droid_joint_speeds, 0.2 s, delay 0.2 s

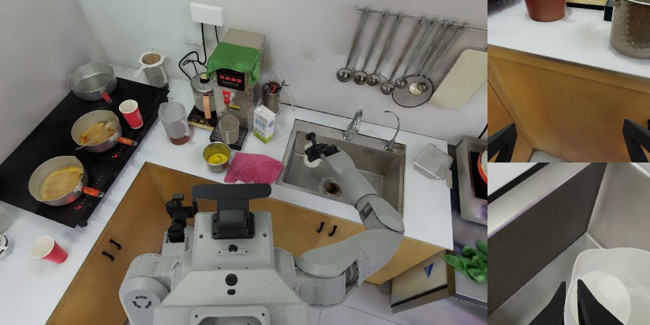R joints -42 -50 57 67 -52 -28 18, 741 -370 212, 59 32 -74, 47 -88 -1, 10. L joints -30 2 3 -125 3 26 0, 451 244 274, 93 1 -36, 1 -100 0, 90. Camera -164 -28 1492, 55 0 -83, -2 -100 -1

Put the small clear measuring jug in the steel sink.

[0.00, 0.21, 0.06, -0.38, 0.04, 0.19, 0.06, 1.00, 0.00, 0.00, 0.00, 0.00, 0.00, 0.00, 0.00, 0.01]
